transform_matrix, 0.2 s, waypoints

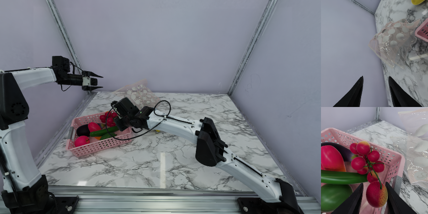R 360 205 91, 55 56 -62, 73 -68 3, 43. L 536 343 225, 53 -76 -38, -50 8 -86, 55. Camera -90 2 574, 76 -1 -65, 0 -100 2
right matrix: 0.408 0.729 0.550 0.360 0.463 -0.684 0.563 0.205 0.787 0.025 -0.616 0.091; gripper: 0.043
left matrix: -0.682 -0.505 0.529 0.536 -0.648 0.081 -0.758 0.343 0.340 -0.859 -0.382 0.225; gripper: 0.055

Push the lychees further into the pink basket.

right matrix: 0.407 0.728 0.551 0.347 0.459 -0.685 0.566 0.191 0.790 0.023 -0.613 0.117; gripper: 0.044
left matrix: -0.683 -0.505 0.528 0.536 -0.646 0.080 -0.759 0.343 0.340 -0.860 -0.381 0.225
